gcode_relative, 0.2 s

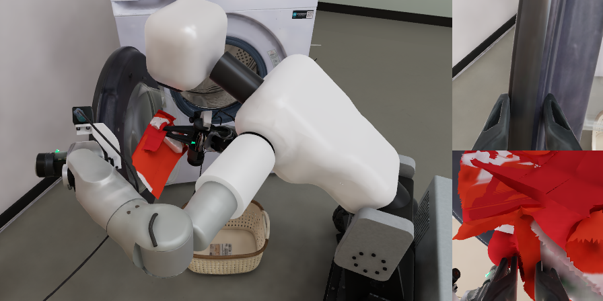R 252 66 555, 89 40 21, 19 8 -98, 9. L 306 226 613, 62 -71 -32, -77 -63 -9, 18. Camera -149 579 1028, 32 -69 -65, -91 -42 0

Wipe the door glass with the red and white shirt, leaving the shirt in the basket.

T1 G91 G1 X0.8 Y0.5 Z0.0 A0.0 B0.0 C0.0 S0.0
T2 G91 G1 X0.4 Y0.2 Z0.0 A0.1 B0.0 C0.2 S12.8
